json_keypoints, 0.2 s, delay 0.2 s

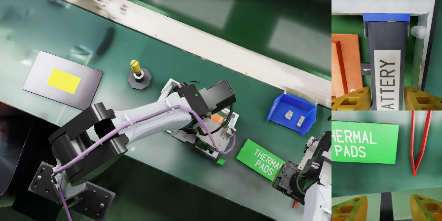R 218 -257 103, 0 0 -100, -10 -99 0, 39. L 264 5 38, -1 -11 -99, -100 10 0, 30. Camera 57 -7 1064, 22 9 -97, 39 -92 0
{"right": {"points": [218.2, -257.0, 223.1, 221.0, -227.4, 103.1, 214.8, -286.6, 103.1]}, "left": {"points": [265.3, 18.6, 157.6, 238.8, 7.3, 38.5, 288.5, 2.5, 38.4]}}

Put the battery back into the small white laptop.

{"right": {"points": [218.2, -257.0, 223.0, 221.0, -227.4, 103.0, 214.8, -286.6, 103.0]}, "left": {"points": [267.0, 26.8, 137.0, 244.5, 0.1, 20.6, 283.1, -4.0, 20.5]}}
